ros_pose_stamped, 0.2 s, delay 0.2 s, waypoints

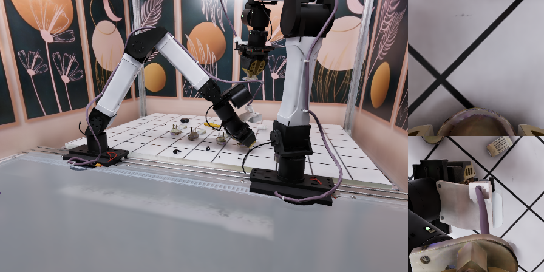R 239 -160 273, 18 11 -98, 68 -74 4, 12. L 243 -153 24, 44 -43 -79, -71 -70 -1, 36. Camera -599 -283 295, 91 32 -28, 33 -94 0
right_pose: {position: {x: 0.2392, y: -0.1598, z: 0.2731}, orientation: {x: -0.926, y: -0.363, z: -0.104, w: 0.021}}
right_gripper: {position: 0.0124}
left_pose: {position: {x: 0.2426, y: -0.1529, z: 0.0240}, orientation: {x: 0.872, y: -0.367, z: 0.300, w: 0.120}}
left_gripper: {position: 0.0363}

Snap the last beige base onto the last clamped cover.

right_pose: {position: {x: 0.2397, y: -0.1600, z: 0.2723}, orientation: {x: -0.926, y: -0.363, z: -0.103, w: 0.018}}
right_gripper: {position: 0.0000}
left_pose: {position: {x: 0.2392, y: -0.1624, z: 0.0132}, orientation: {x: 0.862, y: -0.383, z: 0.302, w: 0.139}}
left_gripper: {position: 0.0000}
